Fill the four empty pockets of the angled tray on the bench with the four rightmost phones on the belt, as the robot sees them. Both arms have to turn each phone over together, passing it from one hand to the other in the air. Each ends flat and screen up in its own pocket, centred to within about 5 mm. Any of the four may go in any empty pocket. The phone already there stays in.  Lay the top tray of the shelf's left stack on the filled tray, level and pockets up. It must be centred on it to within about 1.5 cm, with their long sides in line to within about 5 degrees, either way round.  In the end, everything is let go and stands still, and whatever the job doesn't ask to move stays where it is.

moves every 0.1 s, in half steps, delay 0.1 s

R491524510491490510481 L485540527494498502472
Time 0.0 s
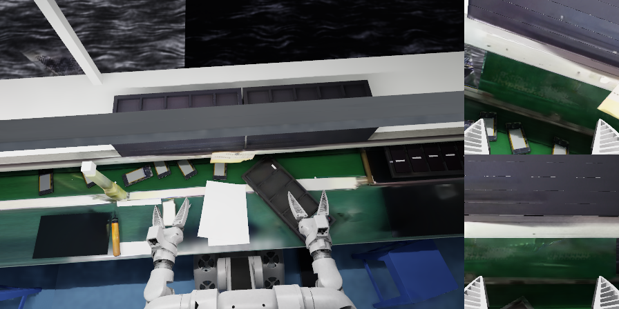C565 R571776340495531595600499505119e559744176 L441781330496536593594470515119e463742169

R481548521481478519481 L469580554490494505472
R476556529479474523491 L464596572488494505487e442614581
R474552533481474523500 L468592578490494505500e435602585
R474552533479476523500 L468592578490494507500
R474552535479474523500 L468592576490494505500
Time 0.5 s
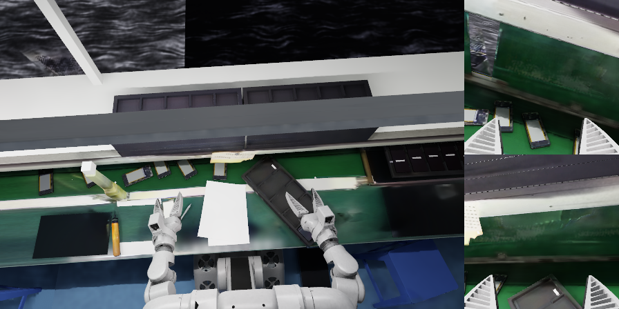C565 R567789344472544585596518522099e568763193 L433801343489545589594476523090e455761183

R476550535481474523500e590558613 L466594576488494505500
R480552533481474521500e592538605 L464594576488494505500e463558596
R482556531479474519500 L462594576488494505500e463550596
R482554531477474521500 L464594576488494507500
R478554531477474523500 L464594576488494507500
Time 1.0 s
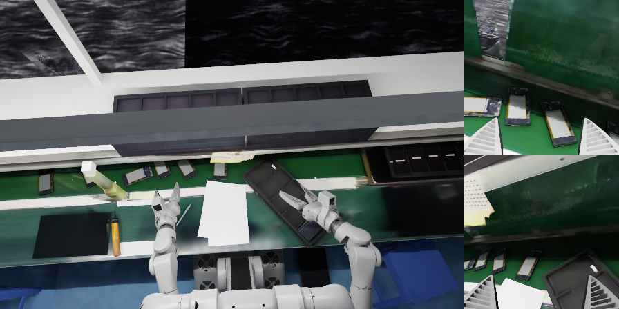C565 R560803350445550567583542537099e587776218 L424826360482554582594484531090e448776206

R482554531479474521500e583488597 L464592578490494505500
R495530522489484511500e559484555 L462588578490492505500
R511506515 L462588578488492505500
R500496504 L462588578488494505500
R496498500 L460588580490494507500
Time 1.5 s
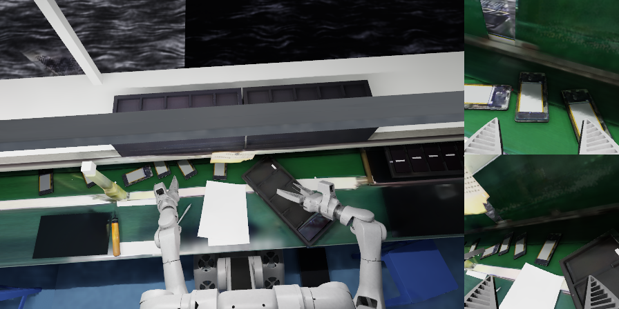C565 R558812355431550553572555542099e600774234 L415851377475563574592492538090e445782231

R496498500 L458588578490492507500
Re516490495 L460588580490492507500
Re516490495 L473548553494496504500
R506506498 L487506525
L494496506
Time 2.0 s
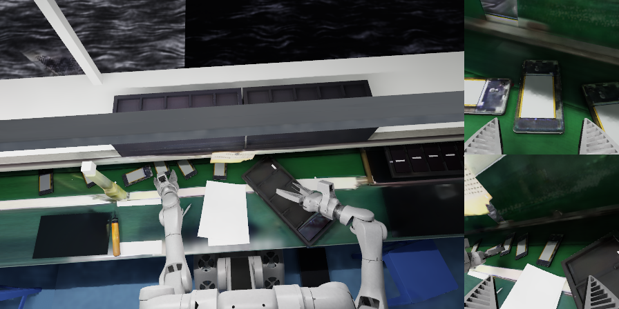C565 R557811355431550552572555542099e601774233 L408870392468567567590499543090e441780255

hold
hold
hold
hold
hold
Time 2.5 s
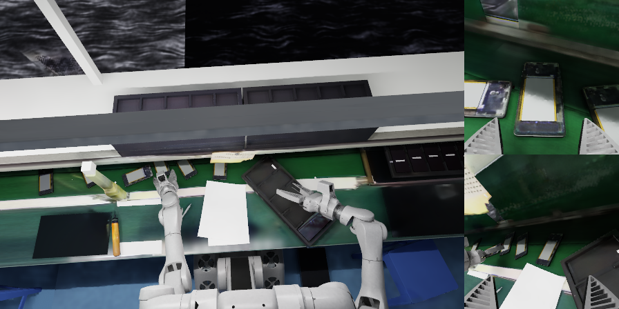C565 R557812355431550552572555542099e602773233 L408870392468567567590499543090e441780256

hold
L491514514
L485530525
L482530531502502502500
L482526531
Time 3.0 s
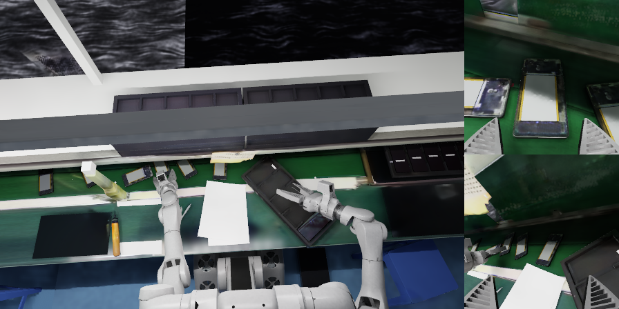C565 R557811355431550552572555542099e602773233 L406874395469567567590500543090e439779260

L487524525
L489520521
L493514516
L495508510
L498504506
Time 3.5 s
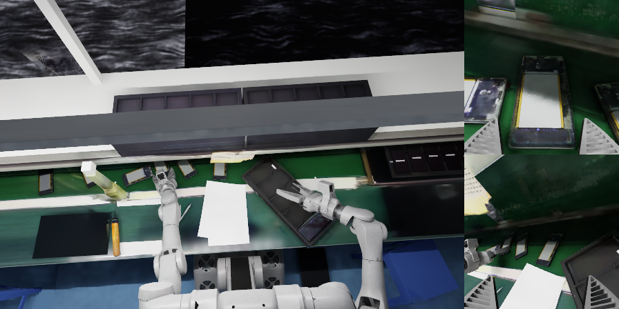C565 R557811355431550552572555542099e602773233 L404881399469567567591500542090e436775269

L498504504
L498502504
L498502504
L498500502
hold
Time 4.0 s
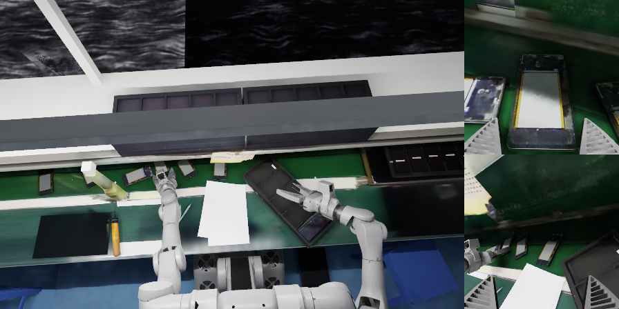C565 R557811355431550552572555542099e602773233 L403882399469567567591500542090e436774272

hold
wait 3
L500498500
hold
hold
L502500498498502500475
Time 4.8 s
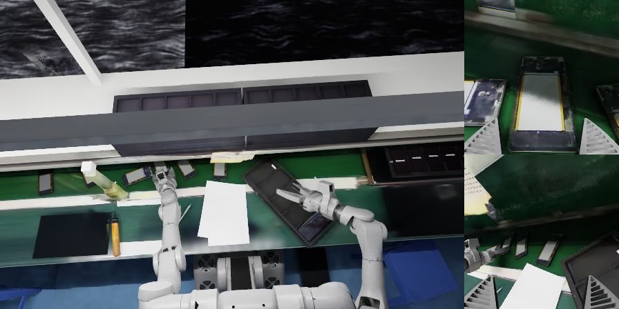C565 R557812355431550552572555542099e602773233 L403881400469566568591500542090e436774271

L502498498498502500475
L500498498500500500489
L500496498500500500494
L500496500500500500494
L502498500500500500494
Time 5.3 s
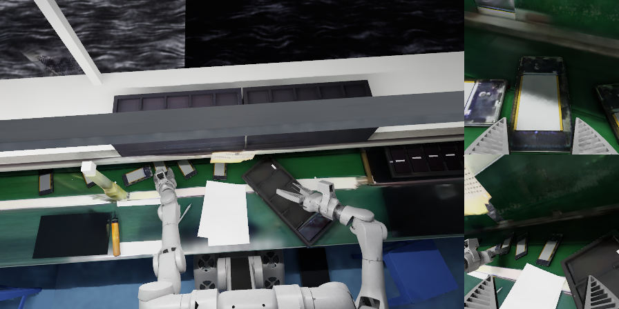C565 R557812355431550552572555542099e602773233 L403881399469567568591500542072e436774270

L502500500500500500504
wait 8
R500502500 L500476500500500500490
R500506500 L500452498
R500506500 L495450478494508498490
L492460458490514495490
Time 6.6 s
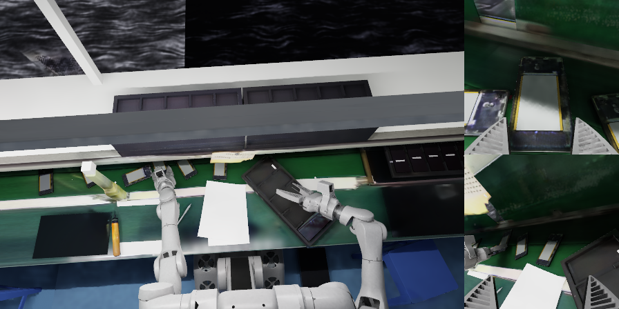C565 R557812355431550552572556542099e602773233 L403874400470567568591500541072e435776265

L481468437486520497490
Re514490497 L476474427482524497490
Re518490495 L471482412478528497490
L467486406476530495490
L463490402476530495490
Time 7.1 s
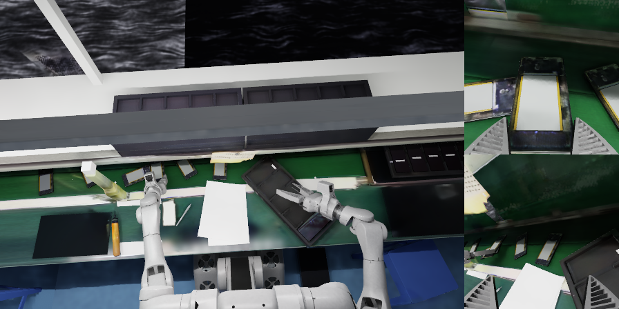C565 R557812355431550552572555542099e603772232 L401867384487577562598500521072e424775252

L461488404476530497490
L461486404476532497490
L459486404478532497490
Re514492497 L467490440486518501490
Re512492497 L479496475494506502490
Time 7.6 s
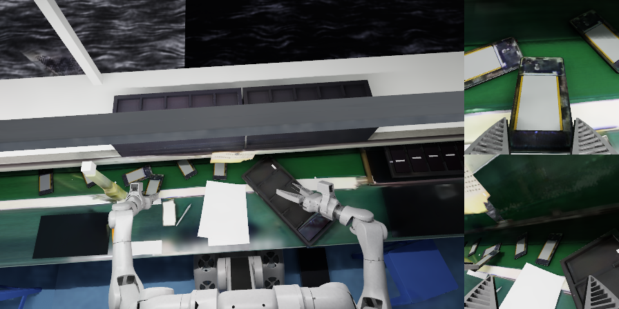C565 R557812355431550552572555542099e604772232 L395864362505587548600496495072e404764245

L498500496
hold
hold
hold
hold
hold
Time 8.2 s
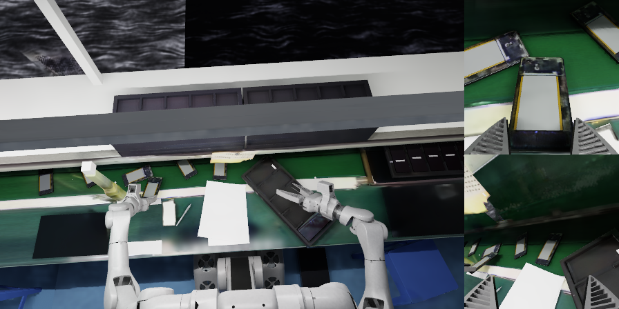C565 R557812355431550552572555542099e605771232 L393864361506588547600496494072e403762244

hold
hold
L518508531512486503490
L539518560522474505490
L564528574528470506490
L566528576528470506490
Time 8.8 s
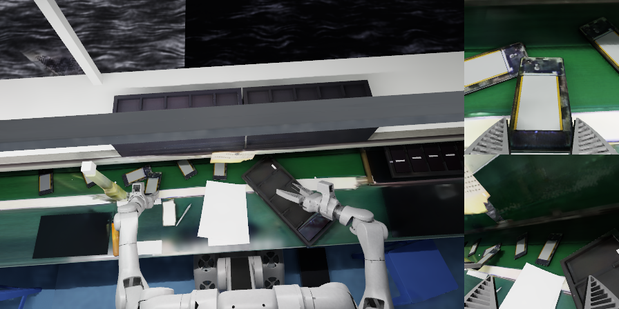C565 R557812355431550552572555542099e605771232 L396866368497583555600500505072e411769244

L564532572528470504490
L560536567526472503490
L553538559522476501490
L543536550518480501490
L528532536512488503490
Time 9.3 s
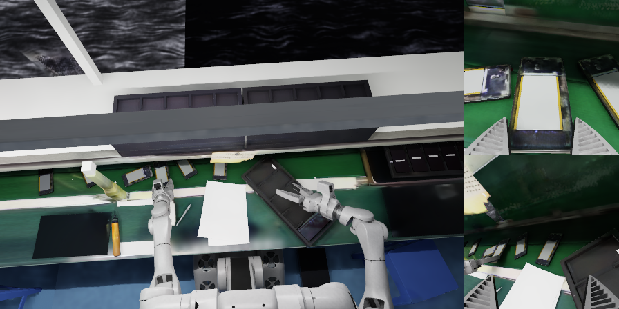C565 R557812355431550552572555542099e605771232 L408874384479569569596501529072e433780247

L521526525508494502490
L507516512
L504510506
L500506504
L500504502
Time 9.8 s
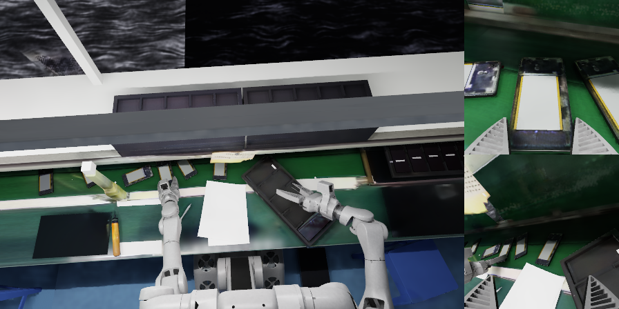C565 R557812355431550552572555542099e605771232 L411880387475566571594500533072e438780252

L500500504500500500515
L500500504500500500515
L500500504500500500513
L498502502
L498502502
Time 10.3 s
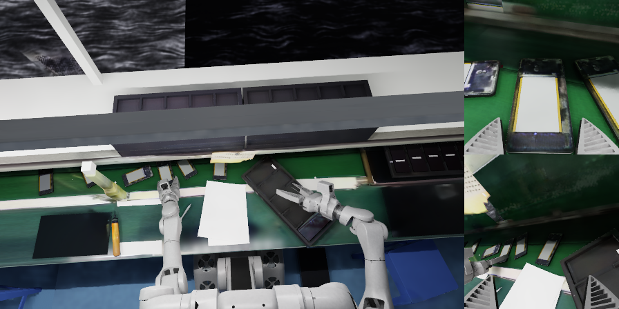C565 R557812355431550552572555542099e605771232 L411880388475566571594500533085e438780253

L496504502
L496504502
L496502502
hold
hold
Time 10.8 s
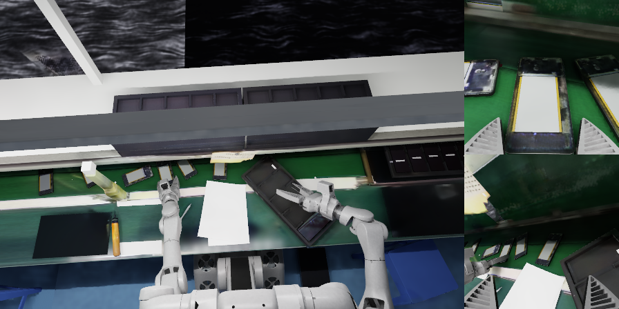C565 R557812355431550552572555542099e605771232 L411881388475566571594500533085e437780254

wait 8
L500502500
hold
L500500502500502500480
L500500502500502500480
L500498500500500500490
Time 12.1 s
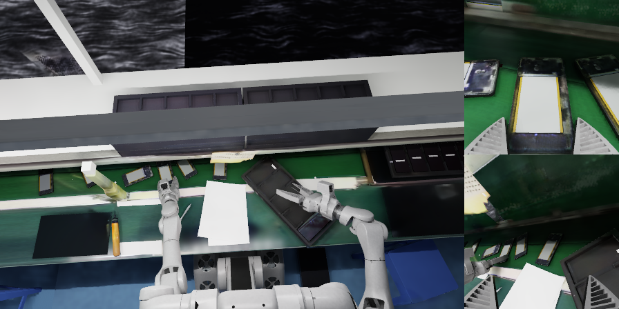C565 R557812355431550552572555542099e605771232 L411881388475566571594500533074e437780254

L502498500500500500493
L502496500500500500493
L502496498500500500493
L502496500
hold
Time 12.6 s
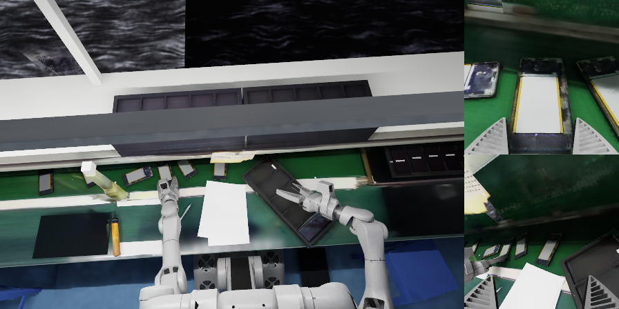C565 R557812355431550552572555542099e605771232 L410881389475566571594500533073e437780253

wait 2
R500498500498502500500 L500474496498500498488
L498450494
L491442475490502495490
R502498502 L486450455482502493490
L478458435474504491490
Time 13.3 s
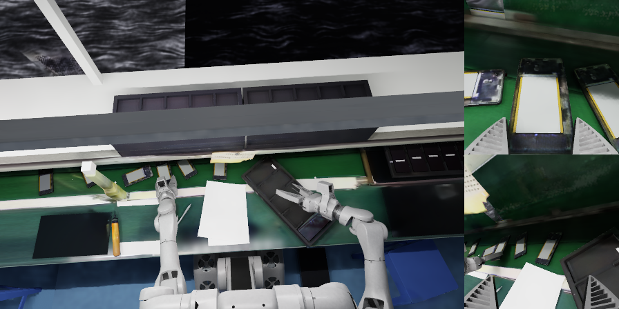C565 R557813355431550552572556541099e605771232 L410872386477570568595500532073e436780249

Re512492499 L474466422471506486490
Re514490497 L467470412465506484490
R502504498 L465472410463506486490
L477478451478504493490
L489486489
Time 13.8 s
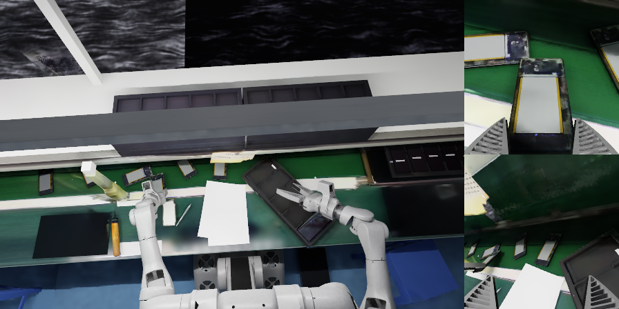C565 R557812355431550553572556541099e606770232 L403866365488588547596497529073e427777248

L502494504
L502496504
L502496504
hold
hold
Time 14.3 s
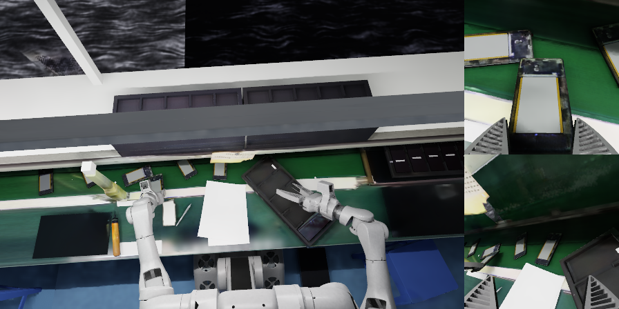C565 R557812355431550552572556541099e607770231 L403864365489588546596497528073e425777249

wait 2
L500512500
L500524500
L500526500
L498520500
L498514500
L498510500
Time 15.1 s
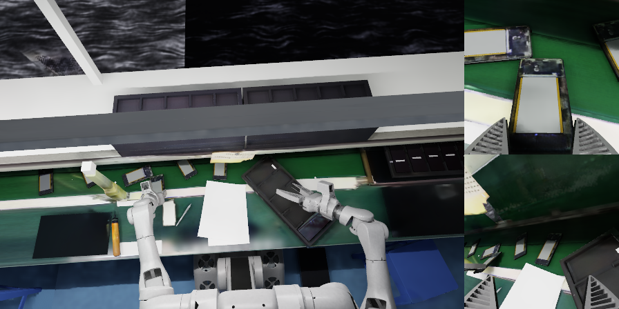C565 R557812355431550553572556541099e607770231 L403868365490588546596496529073e425776249

L496506504
Re510492499 L494504508
Re510492499 L491502514
L491502518
L493502524e485490519
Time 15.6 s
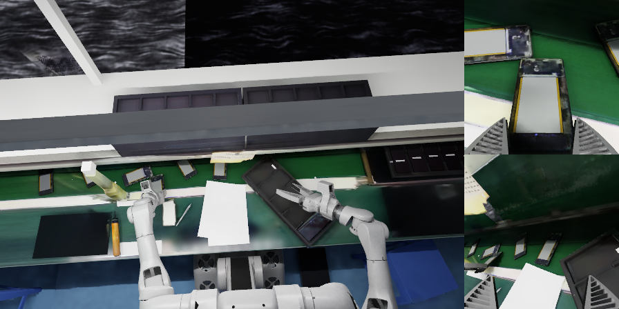C565 R557812355431550552572556541099e608769231 L402869367490588546596496528073e424776251

L492500528e483488523
L488500529
L488500529
L490498532
L490498532
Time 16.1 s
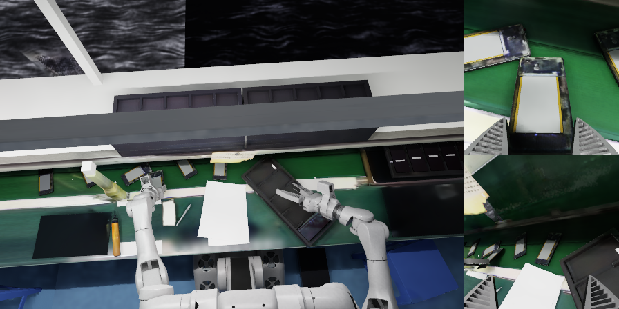C565 R557812355431550552572556541099e608769231 L401870373490589545596496528073e422773257

L488498531
L488500529
L486500529
L486500529
L484498529
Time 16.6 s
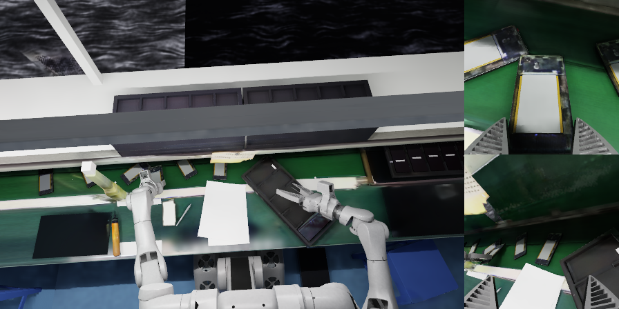C565 R557812355431550553572556541099e608769231 L400870379490589545596496528073e420771264

L484498529
L482498529
L482498529
L481498527
L481500525
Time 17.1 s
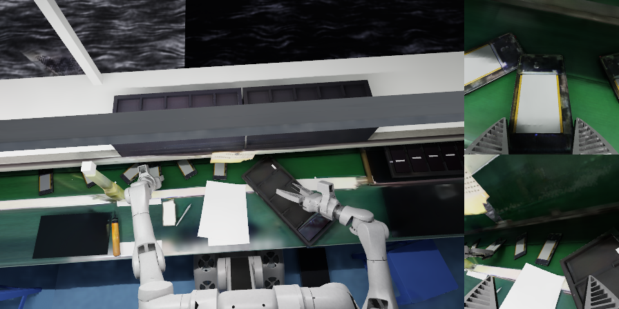C565 R557812355431550553572556541099e608769231 L397869386490588546596496528073e419767271

L483500521
L485498519
L489494511e487486511
Re508494498 L492490508
R498502500e506496498 L498480498500498498490
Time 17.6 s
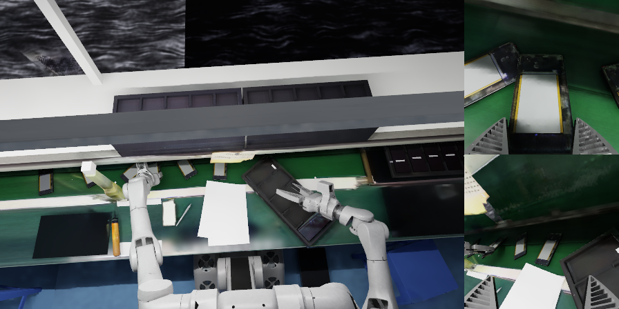C565 R557812355431550553572556541099e608769231 L395869390490588546596496528073e417763275

R498504500498500502500 L514468493500498494490
R490508497493504510500 L541460478499498488490
R480512497489508513500 L566456470497498480490
R470518494485512519500 L592458459498496470490
R462520494483514525500 L609460452496494464490
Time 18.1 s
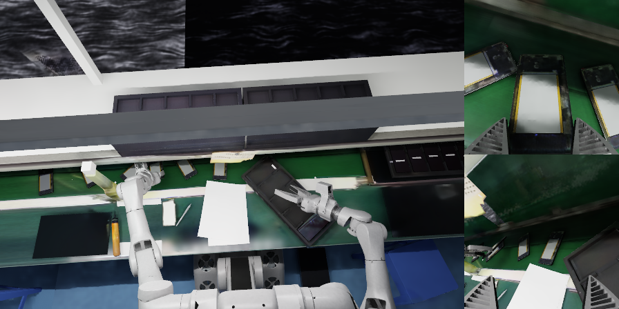C565 R555814354430548553570562535099e605771231 L403858387499589546594485531073e417766271

R458524494481516527500 L625468445494494460490
R456524496480516529500e462518494 L622466437494492458490e467500442
R456524496478516529500e464514492 L630464427495492452490e480510435
R464528496479518527500 L643464420493490446490e500522432
R458526494478516529500 L649466420493488444490e522532431
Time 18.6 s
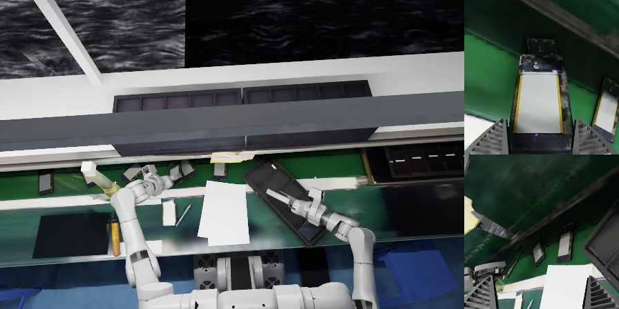C565 R545821353427541555556582514099e595776230 L430850377525586545583457535073e416769261

R456526492480516529500 L648470422493490446490e534536432
R458524494480516529500e463508486 L640480427493490450490
R456526494478518529500e467506484 L626484437493490454490
R464532494479518527500 L625484441494492456490e520516433
R462530494478518529500 L623484443494492456490e510510428
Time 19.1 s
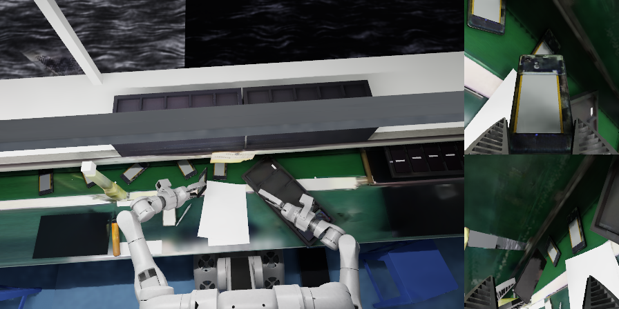C565 R534827351426533558534594491099e584779227 L465840362557568545554427542073e423776246

R460528494478518529500 L616488438492490458490
R460528494478516529500 L617486440494490458490
R460528494478516529500e463502488 L629480441495492454490e532508436
R460528496478518529500e463500488 L629480443495492454490e523502441
R464530494479518527500 L566498462495494474490
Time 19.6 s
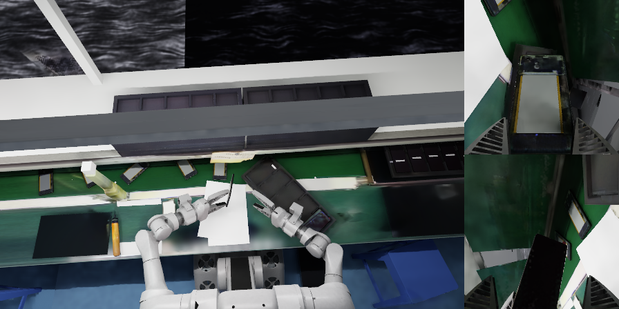C565 R523834349427525564507595471099e572780225 L496833349577543548519414547073e429779232

R462532492479518527500 L519508483496498492490
R478520495485510517500 L500508496
R494508498494504506500 L500506496e490496497
L502502498e490496495
R504498502 L500504498
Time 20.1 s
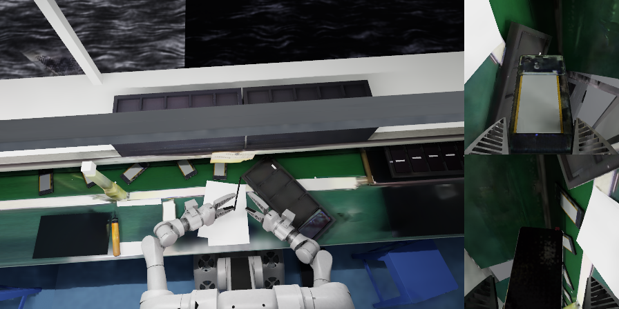C565 R517838348429522567491591460099e565780224 L502833346579538549512413548073e430778228

R504502500
R504502500
R504502502
hold
hold
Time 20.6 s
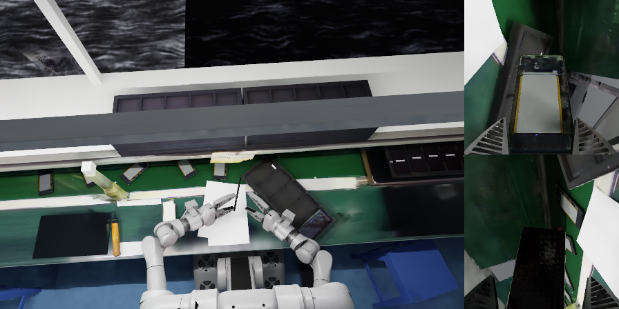C565 R517838348429523567491591460099e565780224 L502834346579538549512413549073e430778228

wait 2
R483504519500498502500
R466510538502494504500
R456510544502492504500
R460506542502494502500
R466502532
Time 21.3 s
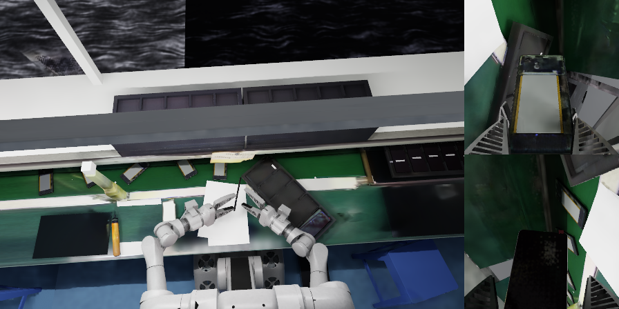C565 R512841354427521565490591460099e565782232 L502834346579538549512413549072e429778228

R473502527502496502500
R481502517502498500487
R487500509502498500487
R490500503500500500473
R490500501500498500482
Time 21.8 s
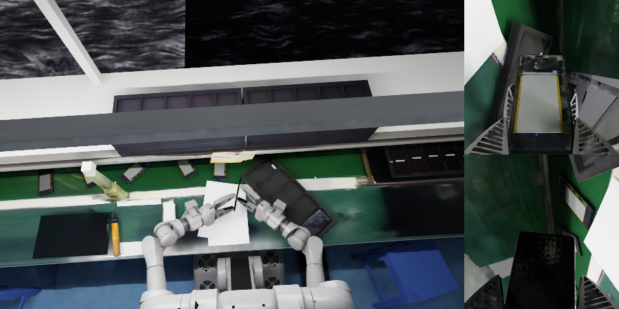C565 R508841359426520564490591460080e564783238 L502834346579538549511413549072e429778228

R492500502500498500492
R494498500500498500493
R494498498502500500493
R496498498
R496500498
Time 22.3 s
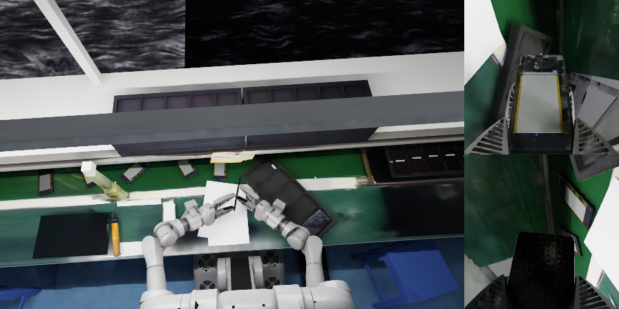C565 R507841359426520564490591460074e563783238 L502834346579538549511413549072e429778228

R496500498
R496500498
hold
hold
R498500498500498500487 L492498496500500500534
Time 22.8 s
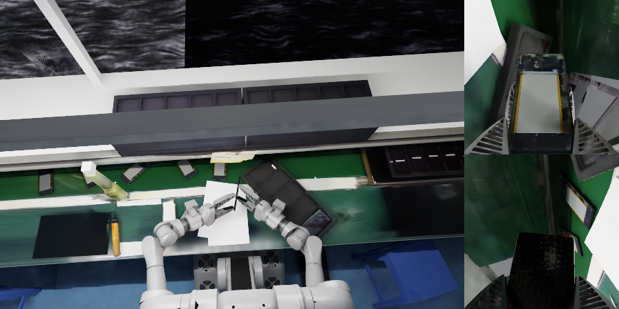C565 R507841359426520564490591461074e563783238 L502834346579538549511413549072e429778227

L486494491500500500533
R506498496 L469490486500498504524
R512496493 L457490484e457478476
R529494490498500494490 L444500495499498514500e451476481
R543496490499502488490 L431516508499496524500
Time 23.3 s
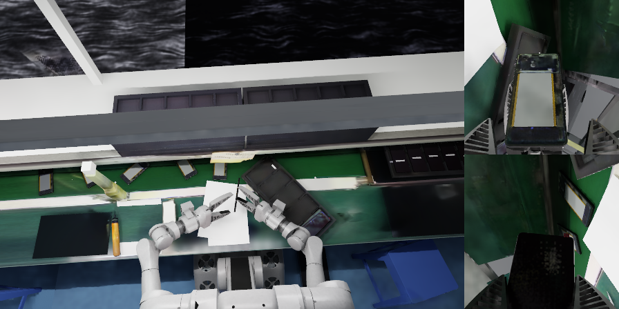C565 R508841358426521563492591460074e564782237 L497831343578539549513413548104e425776225

R552500499499500476490 L428528536500494538487
R562506507500500466490 L429542554501494548487
R571506528500500454490 L430546572503494552493
R572512538499500446490 L431548582505492554500
R574510546501500442490 L429546586505492556500e495504556
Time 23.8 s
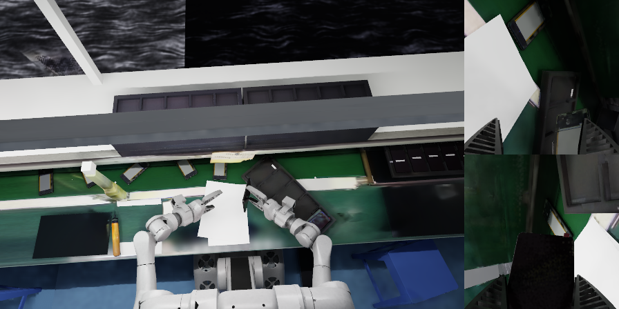C565 R521844359434543562519589459074e566782232 L480842352557565551543424549090e421775228

R572508546501500442490 L431542588505492556500e495502564
R568506548501500444490 L423542590505492556500
R569506550501500444490 L425540590505492556500
R569504550501500442490 L425544588505490556500
R569502552501500442490 L429542588505490554500
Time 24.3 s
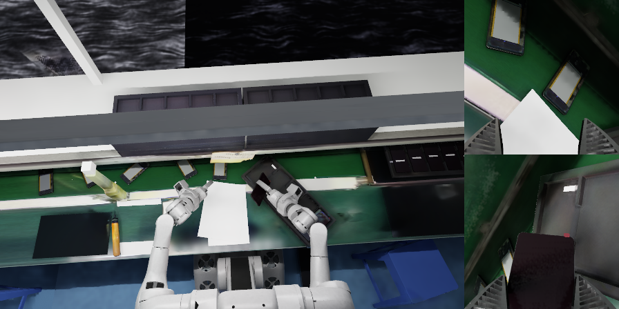C565 R539849369464571561562567459074e566782236 L463855370516583554574454549090e424776244

R569502552501500444490 L429542588505492554500
R569504552501500444490 L429542588505492554500
R562512543499506452490 L429540588505492554500e571494600
R554518537498512460490e448496535 L429540588505492554500e586482611
R537530526499524474490e422490526 L475524555504494530500
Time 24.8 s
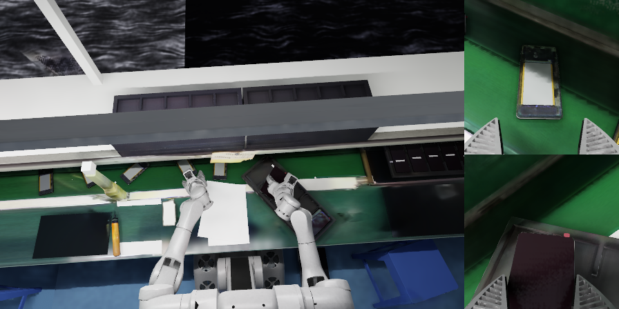C565 R556853379503580560585529457074e563783246 L445868389471578556585494552090e434776265

R507540514499532488490 L499500526504496508500
R498526506498520496490 L499492510
R498506506500508500490 L496494506
R504498504e490498501 L496496504
L496496504
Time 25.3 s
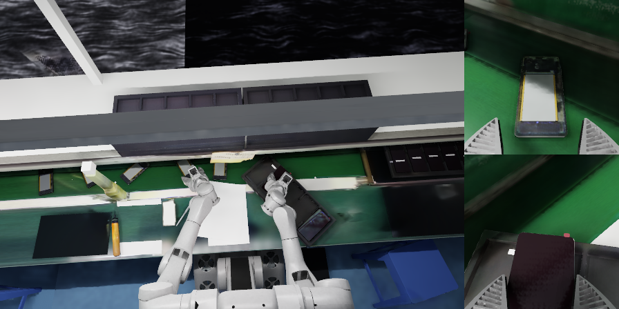C565 R558858381519579558580521444074e552781249 L443870394464574556584500554090e441774273

L496496502
L498496502
hold
hold
hold
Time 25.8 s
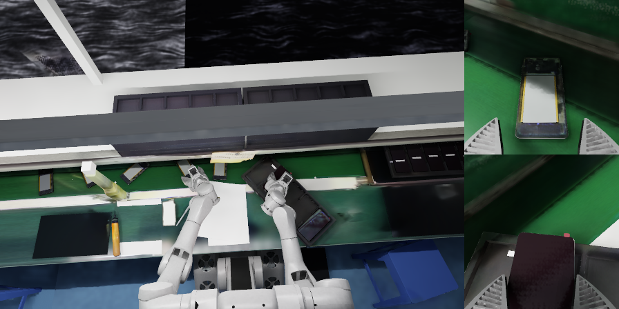C565 R559858381520579558580521444074e551781249 L443870394464574556584500554090e441774274

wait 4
R498514500500508500490 L491520512
R498530500500516500490 L485538523
R496534502500516500490 L485544525
R494532504502514500490e461486512 L489538523
R496526504502510498490e467488510 L493530516
